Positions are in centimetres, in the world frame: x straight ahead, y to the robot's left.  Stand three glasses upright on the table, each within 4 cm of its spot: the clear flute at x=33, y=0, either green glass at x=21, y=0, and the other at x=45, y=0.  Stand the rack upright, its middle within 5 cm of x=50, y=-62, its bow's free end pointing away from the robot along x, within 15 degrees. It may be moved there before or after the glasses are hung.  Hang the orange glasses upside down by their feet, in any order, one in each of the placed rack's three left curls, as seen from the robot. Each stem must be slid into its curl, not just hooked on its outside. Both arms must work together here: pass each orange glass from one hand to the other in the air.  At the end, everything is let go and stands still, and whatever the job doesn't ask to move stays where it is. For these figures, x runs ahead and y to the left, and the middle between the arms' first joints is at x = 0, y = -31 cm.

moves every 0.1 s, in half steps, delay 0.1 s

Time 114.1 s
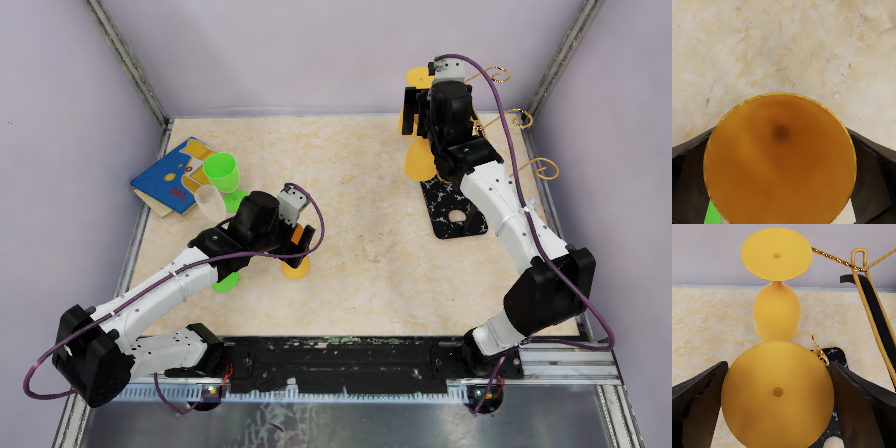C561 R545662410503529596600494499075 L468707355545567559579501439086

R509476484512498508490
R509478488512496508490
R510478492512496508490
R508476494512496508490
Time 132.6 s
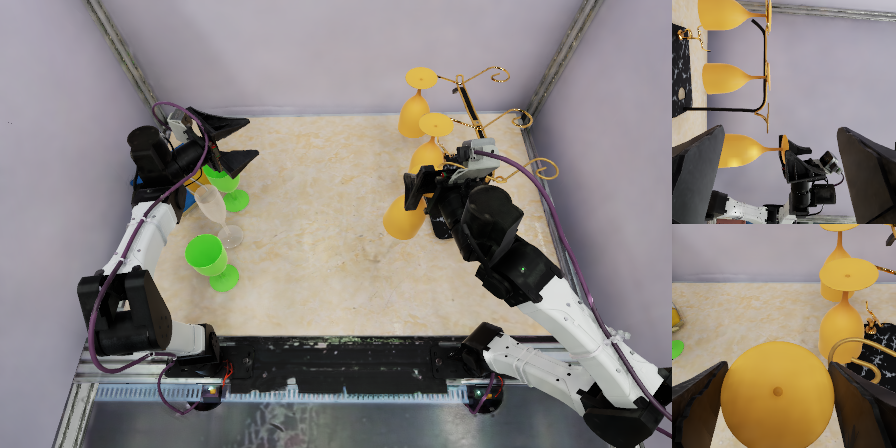C561 R537652361478509597597515521075 L449657391572504569500400506087

R511524476496494476490
R508520479497494481490
R507518483498494483490
R507514483500494485490
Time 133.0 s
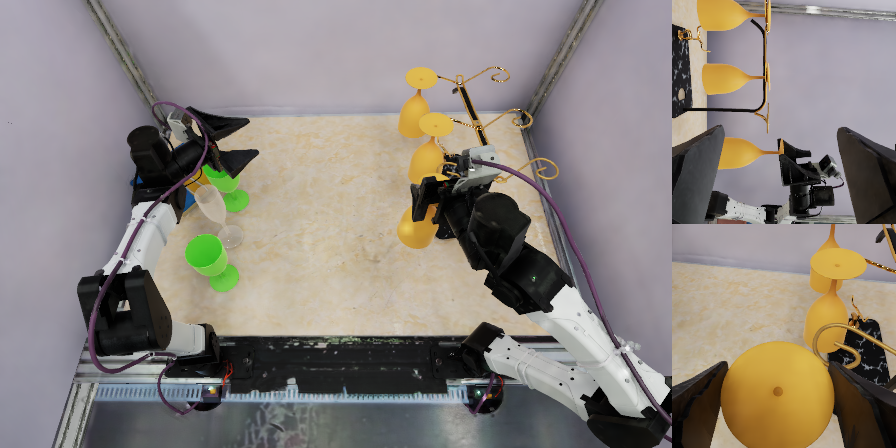C561 R540654358477513596597505522075 L449657391572504569500400506087

R507512483499494487490
R506512485499496487490
R501514490499496489490
R496512493500496494490
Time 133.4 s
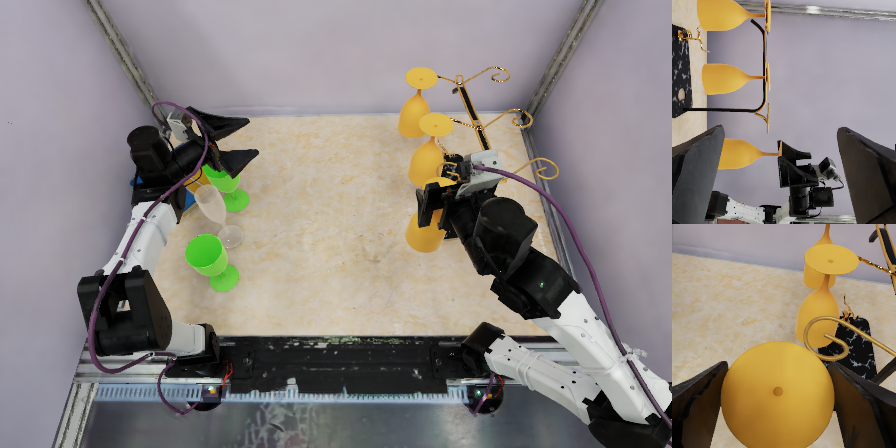C561 R542655356477514596597500523075 L449657391572504569500400505087

R495510496
R495508496
R494508498
R492508498
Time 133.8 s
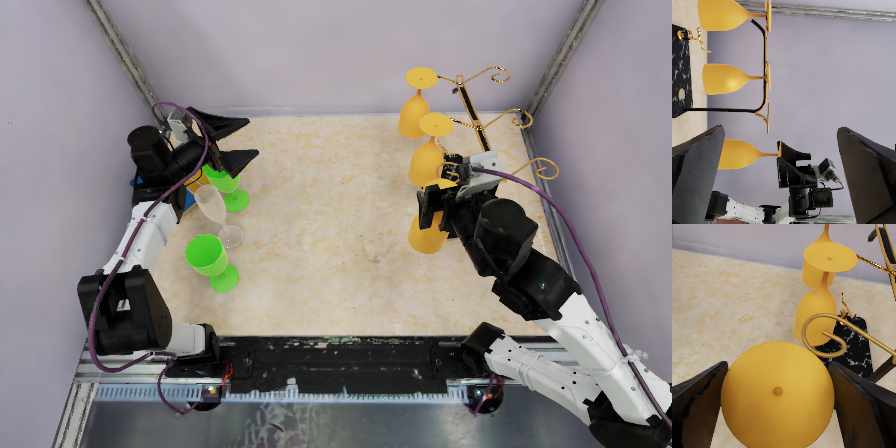C561 R543655356477514596597498524075 L449657391572504569500400506087

R492506498
R494502498
hold
hold
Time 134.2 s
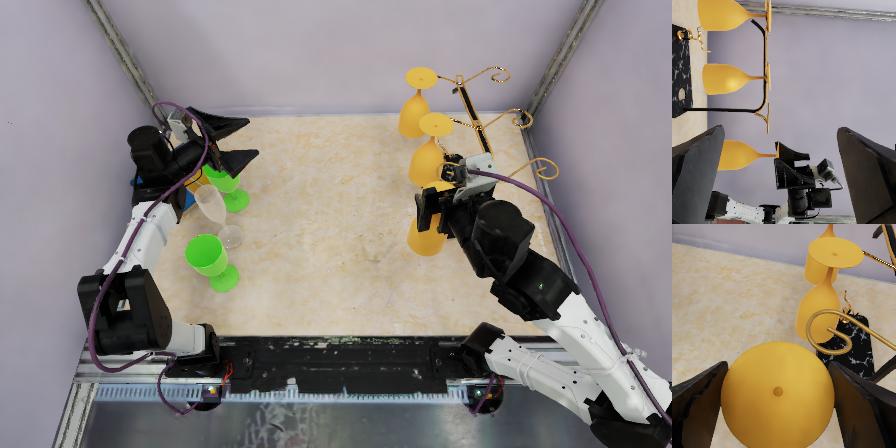C561 R542657355476515596597497525075 L449657391572504569500400506087

R499494502
R499494502
R499494502
R499494502
R499496502
hold
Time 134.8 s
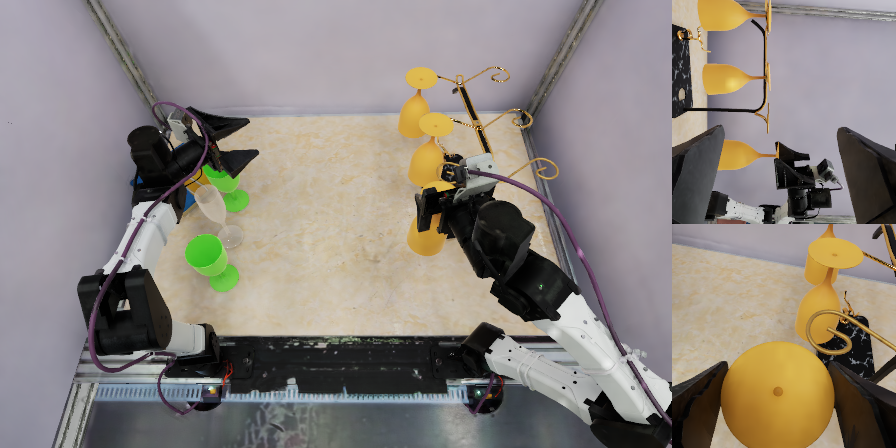C561 R542656355476515596597498525075 L449657391572504569500400506087

hold
hold
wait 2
R516498509
R531494517
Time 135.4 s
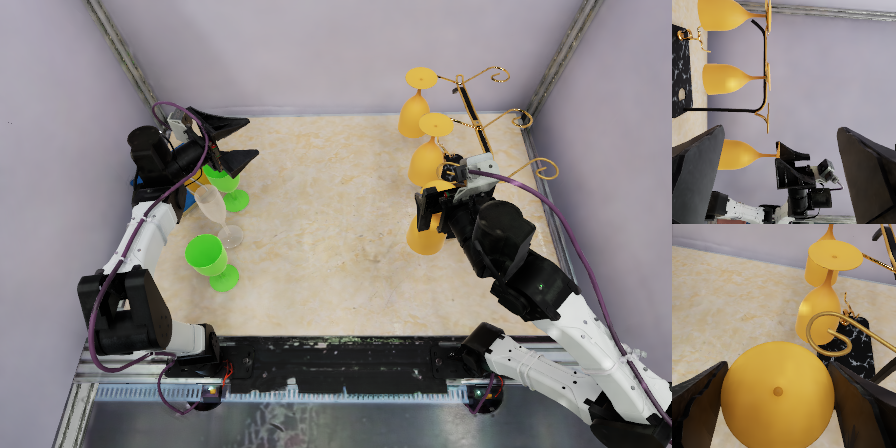C561 R542656355475514596597498525075 L449657391572504569500400506087

R543492524
R544488522
R536484520500490500490
R532480519500486500490
